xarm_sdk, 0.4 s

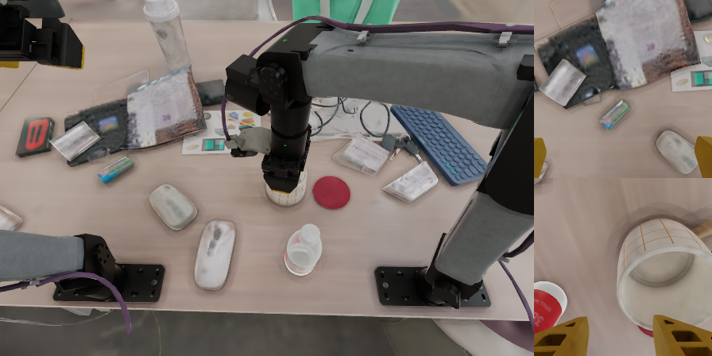R 179 -30 113, -9 1 -100, 96 -26 -9, 38. L 277 351 296, 46 1 -89, -1 -100 -2, 93. Camera -83 -5 550, 51 2 -86, 1 -100 -1
right.set_servo_cartesian([178.8, -30.3, 113.0, -175.0, 1.0, 75.1])
right.set_gripper_position(343)
left.set_servo_cartesian([277.2, 351.4, 296.3, -178.9, -27.6, -1.1])
left.set_gripper_position(850)

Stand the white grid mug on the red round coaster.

right.set_servo_cartesian([177.3, -28.9, 91.7, -174.8, 0.9, 75.1])
right.set_gripper_position(347)
